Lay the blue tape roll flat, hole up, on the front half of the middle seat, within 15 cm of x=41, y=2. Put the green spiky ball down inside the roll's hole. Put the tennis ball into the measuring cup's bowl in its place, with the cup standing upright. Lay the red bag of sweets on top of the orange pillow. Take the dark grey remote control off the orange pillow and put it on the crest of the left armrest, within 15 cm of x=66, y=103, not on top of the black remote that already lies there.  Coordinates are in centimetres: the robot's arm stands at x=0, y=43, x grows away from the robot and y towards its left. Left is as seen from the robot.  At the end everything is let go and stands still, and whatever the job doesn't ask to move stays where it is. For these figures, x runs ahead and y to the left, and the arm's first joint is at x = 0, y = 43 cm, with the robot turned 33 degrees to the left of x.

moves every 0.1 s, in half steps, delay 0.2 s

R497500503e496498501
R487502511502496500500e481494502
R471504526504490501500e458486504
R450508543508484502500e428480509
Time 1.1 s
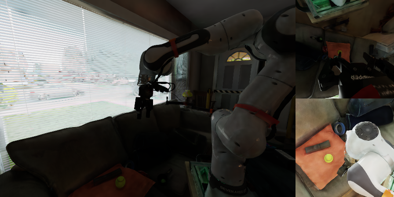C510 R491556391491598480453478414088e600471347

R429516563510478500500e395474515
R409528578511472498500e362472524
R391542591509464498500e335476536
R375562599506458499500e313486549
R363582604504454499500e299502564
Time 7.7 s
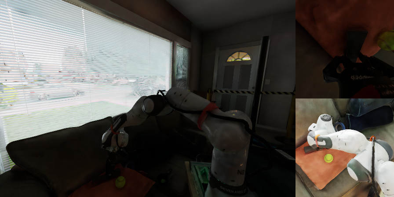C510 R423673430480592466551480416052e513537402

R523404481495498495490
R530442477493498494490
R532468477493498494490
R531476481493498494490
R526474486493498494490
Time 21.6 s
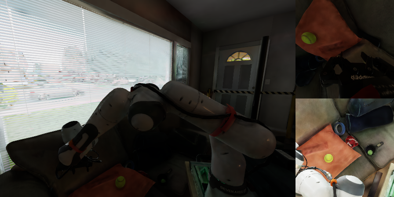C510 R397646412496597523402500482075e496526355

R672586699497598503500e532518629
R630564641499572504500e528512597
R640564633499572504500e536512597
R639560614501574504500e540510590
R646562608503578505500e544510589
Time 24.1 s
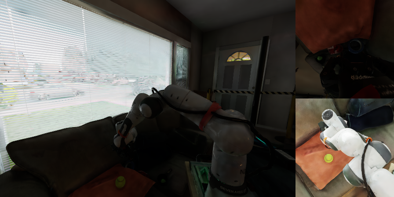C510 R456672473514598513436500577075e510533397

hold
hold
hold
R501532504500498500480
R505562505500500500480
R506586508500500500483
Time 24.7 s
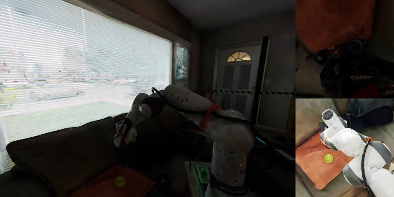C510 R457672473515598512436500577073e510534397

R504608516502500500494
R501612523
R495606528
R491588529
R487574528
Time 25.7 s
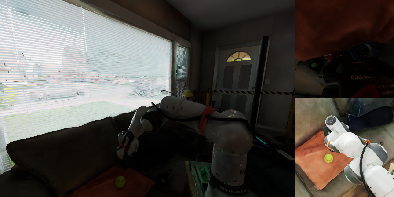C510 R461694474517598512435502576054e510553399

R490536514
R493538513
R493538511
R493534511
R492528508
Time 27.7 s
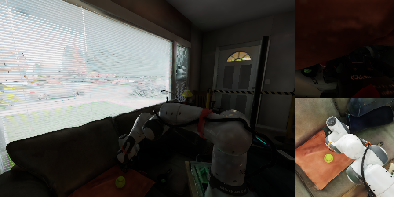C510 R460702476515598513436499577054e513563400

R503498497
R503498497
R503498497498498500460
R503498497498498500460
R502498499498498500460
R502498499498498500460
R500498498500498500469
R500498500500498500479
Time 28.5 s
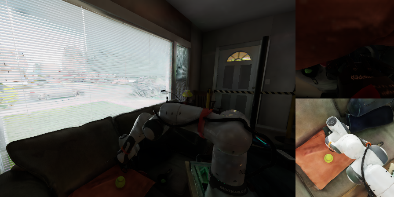C510 R460702476515598513436500577026e513563400

R501496502500498500480
R499494504500498500480
R499494504
R499494504
R500496502
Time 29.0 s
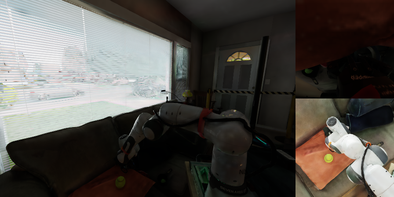C510 R460703476515598512436500577021e513563400

hold
R503486497
R504474493
R505460489
R505452487
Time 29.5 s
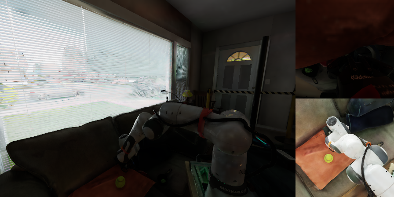C510 R460702476515598512435500576021e512562401

R506442483
R509438482
R513436479
R518436478
R525432475
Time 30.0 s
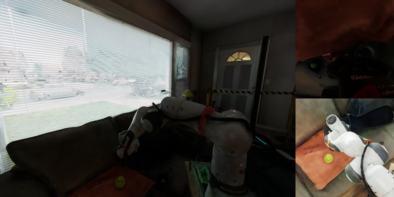C510 R461693474516598511436502577021e511552400

R529428474
R534422471
R538418470
R530438479
R519460488
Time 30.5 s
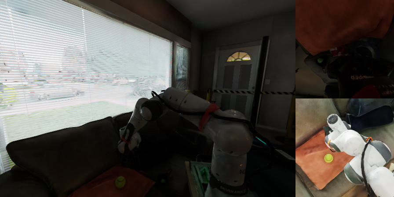C510 R465682470515598510436502577021e510537399

R511480497506500501490
R505492505506500501490
R500498510508498502490
R497500514508498502490
R495498511506498501490
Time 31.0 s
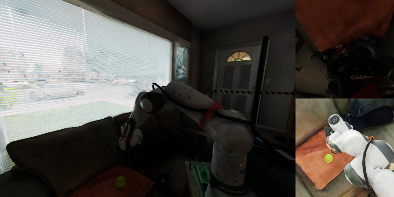C510 R469675466516598509436503577021e511528397

R496498507
R497500505
R497500503
hold
hold
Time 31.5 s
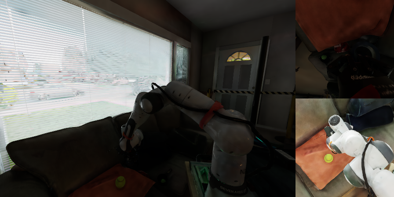C510 R468675468515598512435501576021e511528396

hold
R524502485497502505490
R549502469494504509490
R574500452490506514490
R563496454489504512490
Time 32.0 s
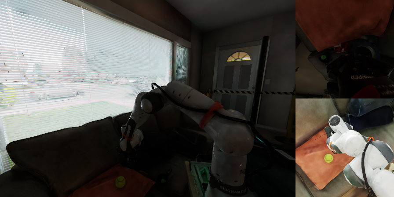C510 R469675468514598512435500576021e511527396

R566490448486502513490
R567484444484502515490
R572484440483502519490
R558484450486502515490
R566486458486502517490
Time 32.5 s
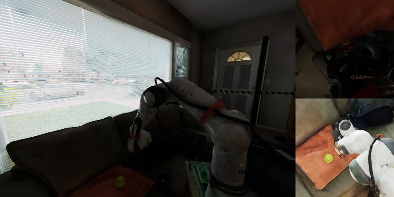C510 R482677461509599508437499578021e517521400

R571488462486502517490
R579490462483502520490
R565490471486502515490
R568490484487504518490
R570492492487504518490
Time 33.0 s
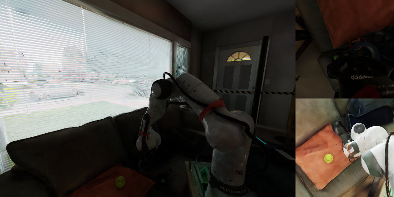C510 R496678454501600500438500579021e529515408

R578494494487504519490
R561494496490502516490
R564496507490502516490
R565498514490502516490
R569502519487502518490
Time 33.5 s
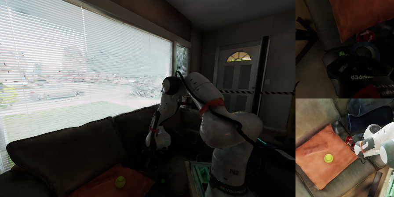C510 R510678454492599493440501580021e545514417

R554504515488502516490
R559510519488502516490
R561516521486500515490
R566520526484500517490
R548518524486500515490
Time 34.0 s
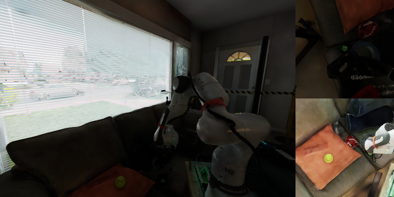C510 R524678457485598489442500582021e562514422

R552520531486500517490
R555522534486500517490
R563524538485500519490
R547522534488502516490
R551522535487502518490
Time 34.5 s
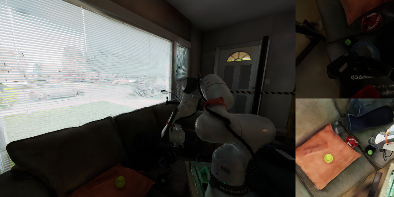C510 R537680461478596483443502582021e577517424

R553524536487502519490
R560524540485500521490
R547520536487500518490
R550524539487502519490
R552530540487502519490
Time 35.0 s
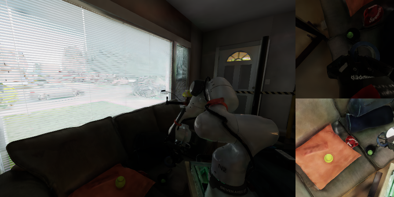C510 R551683466471593477444503583021e590523425

R560534541486502523490
R543530535489502520490
R539546534491504518490
R533562533492502517490
R529570532492502517490
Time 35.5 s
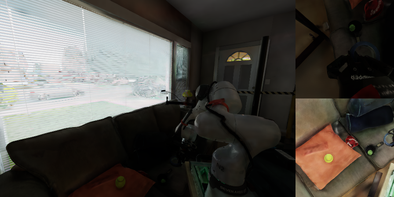C510 R563686471465589472445504583021e599530424

R520560528493502513490
R516562520495500511490
R508558516496500509490
R505554514496500507490
R503550511496500507490
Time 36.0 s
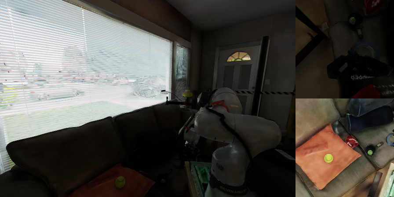C510 R569695475460587471446504584021e603542425

R504544507497498505490
R504538507497498505490
R505534505497498505490
R505532505497498503490
R505530503497496503490
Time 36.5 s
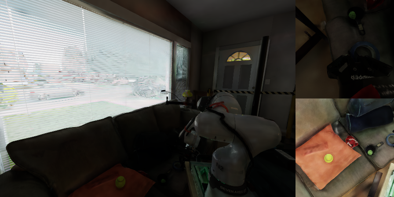C510 R569702476459586471447503585021e603549425

R503530503497496503490
R501524502495496503490
R502518500495498503490
R502514500495498503490
R502510499497498505490
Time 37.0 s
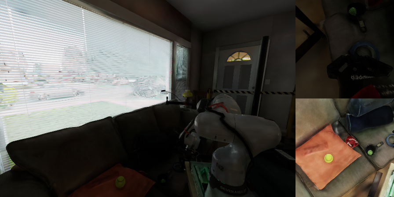C510 R570706477459586471446503584021e602553425

R502510499495498505490
R500508498495498505490
R502508500
R500508500
R498506501
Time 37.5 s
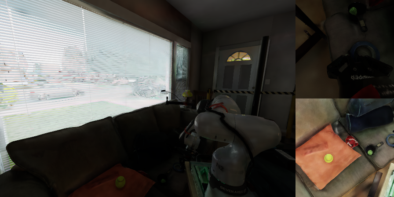C510 R570706477458586469446504584021e602555425

hold
R496498501
R496498501
R496498499
hold
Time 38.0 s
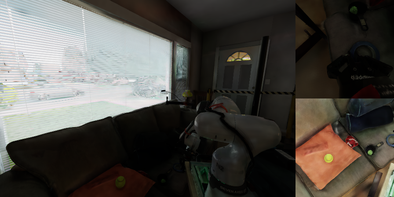C510 R571707477458585468445504583021e602557425

hold
hold
hold
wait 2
R502498500502500499517
R502498500502500499517
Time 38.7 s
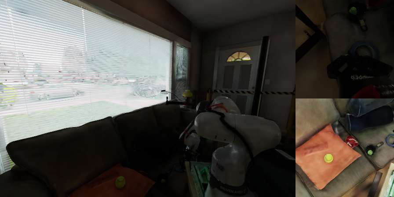C510 R570707477457585468446504584021e602557425

R502498500502500499517
R502498500502500499508
hold
hold
R501496496
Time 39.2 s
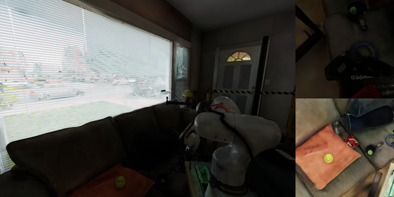C510 R570708477457585469446503584038e602556425

R501496496
R500496498
hold
hold
R507464506
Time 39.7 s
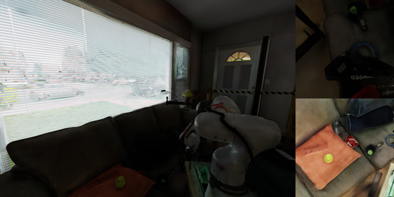C510 R570707477458585469445503584038e602555425

R514430512
R501420504505490497500
R483420492510478494500
R454440470516466492500
R431460454521456489500
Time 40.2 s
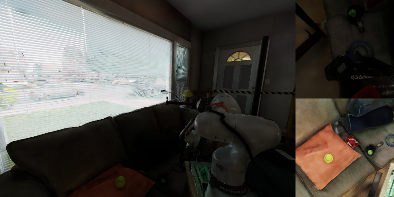C510 R572700479459586470444502583038e602549426

R417472445524452487500
R413476444524450487500
R416474447524450485500
R426472451524450485500
R429472454524450485500
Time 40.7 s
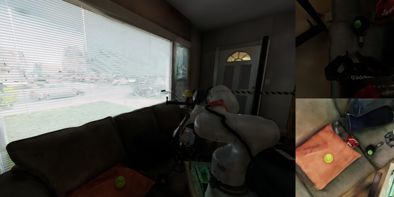C510 R559694472472592474425496566038e594536427

R430472456526450486500
R430472458527450484500
R428472460527452484500
R429474464524456485500
R433474469522462487500
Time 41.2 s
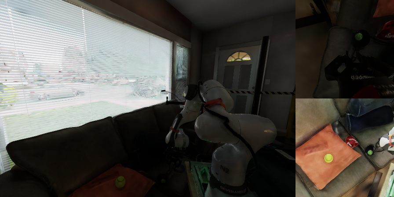C510 R544691463486598483408494538038e579527427

R442478477519468488500
R462484489512480493500
R469488492510484494500
R474490496509486496500
R474494498509486496500
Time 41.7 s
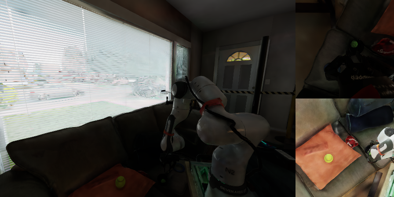C510 R534687456496600493401497516038e560520424

R472496495507488496500
R468496494507488496500
R468496496507490498500
R468496496507490498500
R470496497505490497500
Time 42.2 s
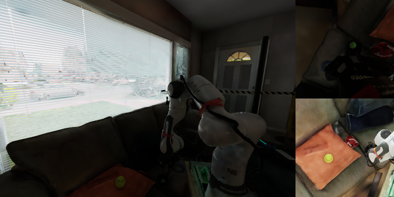C510 R531686454498600497400499508038e553519422

R475498500503494497500
R481500502
R484500504
R486502505
R486502505
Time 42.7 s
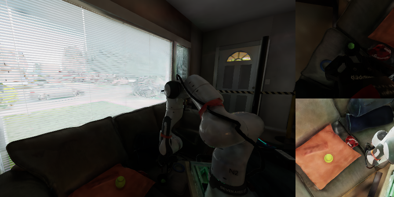C510 R529686453500600499400500504038e548518420

R484502504
R486502505
R488502505
R490504506
R495504505
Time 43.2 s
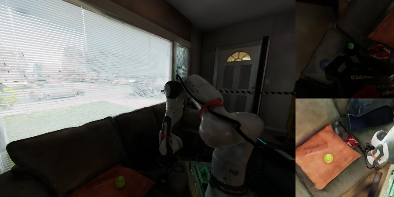C510 R528685453500600500400500504038e548518420

R498504501
R500506498
R501506496
R501506496
R500506498
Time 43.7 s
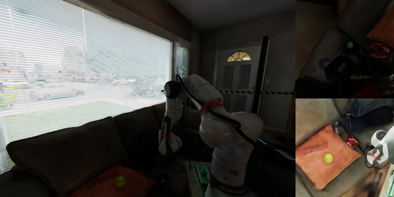C510 R527685454500600501400500504038e547518420

R500506498
R498504500
R498504500
hold
hold
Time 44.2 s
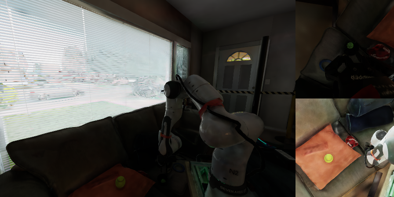C510 R527685454501600500400501503038e547518420

hold
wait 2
R500514500501484502500
R496526499500470502500
R496538499500456502500
R498544501501450502500
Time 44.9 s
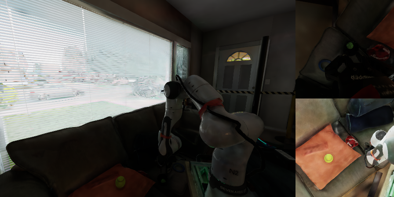C510 R527686453501600500400501501038e547519420

R497560503501454502500
R497570505501462502500
R496562507503472503500
R498560510503480503500
R499554512505486503500
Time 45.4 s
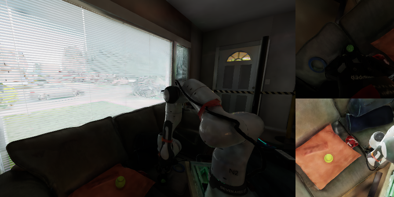C510 R526695452501600498403500477038e547527423

R499546512505490503500
R499538512505492503500
R499532512505492503500
R499528512505492503500
R500524510505492503500
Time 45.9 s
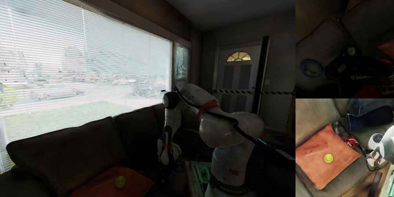C510 R526703452501600497404500474038e546535425

R500524510505492503500
R500524508505492503500
R500520508505492503500
R500514508505494503500
R500508508505494503500
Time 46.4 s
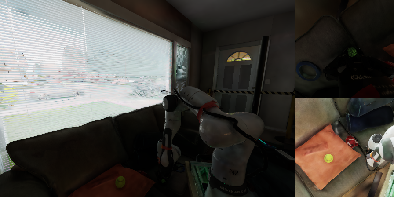C510 R526707452501600497404500473038e546539425

R500504508505494503500
R501502506505494503500
R501502506505494503500
R501502504506494501500
hold
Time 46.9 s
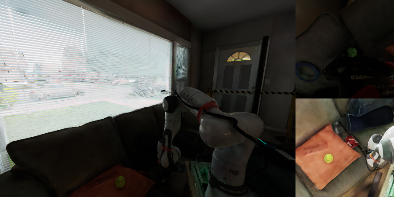C510 R525708453500600498404500473038e546541425

hold
hold
hold
R502496499
R502496499
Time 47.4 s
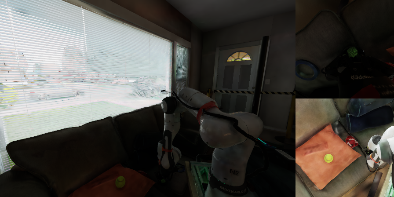C510 R525709453500600500405500470038e544541425

R502496499
R501496496
R500496498
R500496498
hold
